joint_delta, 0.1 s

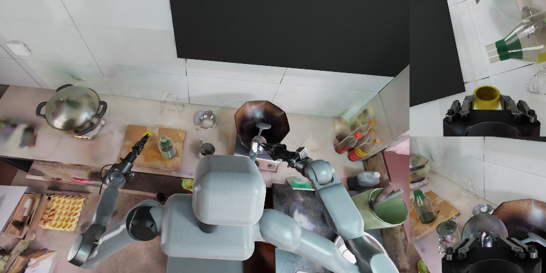R joints 27 -24 -61 128 74 -27 -30, 402 -265 359, 61 57 -54, 68 -74 -1, 16. L joints 93 -39 -44 -99 66 -18 -31, 474 358 258, 88 -48 7, 20 22 -96, 47. Camera -96 8 1368, 47 2 -88, 5 -100 0

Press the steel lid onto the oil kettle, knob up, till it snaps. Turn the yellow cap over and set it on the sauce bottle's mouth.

R489513511503515504520484 L496500504501516511493456
